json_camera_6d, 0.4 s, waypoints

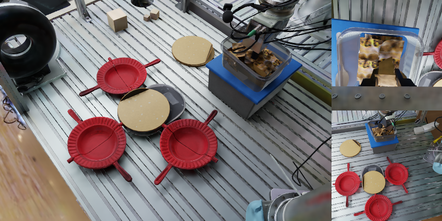R 253 -158 774, -2 59 81, -67 59 -45, 28. Camera 729, 2 -59 -81
{"arm": {"position": [0.253, -0.158, 0.774], "rotation": [0.744, 0.551, -0.379, -0.668, 0.594, -0.448], "gripper": 0.028}}

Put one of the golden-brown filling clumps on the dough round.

{"arm": {"position": [0.203, -0.190, 0.706], "rotation": [0.866, 0.416, -0.277, -0.499, 0.696, -0.516], "gripper": 0.000}}
